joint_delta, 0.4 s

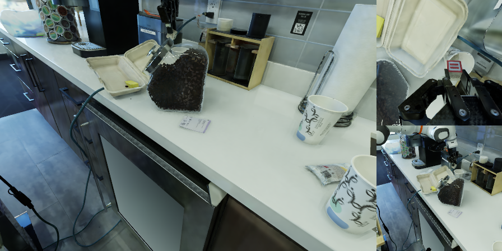R joints -9 33 3 -73 -2 119 62, 772 -101 198, 20 -3 -98, 91 37 17, 29. Camera 204 -677 303, 65 51 -57, 66 -75 8

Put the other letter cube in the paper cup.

R498582508606498484474471
